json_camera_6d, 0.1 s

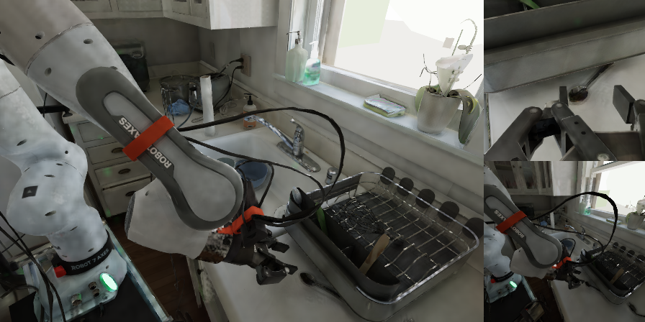R 100 214 561, 82 38 43, 18 55 -81, 51. Camera 589, 0 -84 -55
{"arm": {"position": [0.100, 0.214, 0.561], "rotation": [0.545, -0.744, -0.388, 0.176, 0.553, -0.814], "gripper": 0.051}}

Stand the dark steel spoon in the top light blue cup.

{"arm": {"position": [0.105, 0.236, 0.584], "rotation": [0.609, -0.696, -0.381, 0.104, 0.546, -0.831], "gripper": 0.051}}
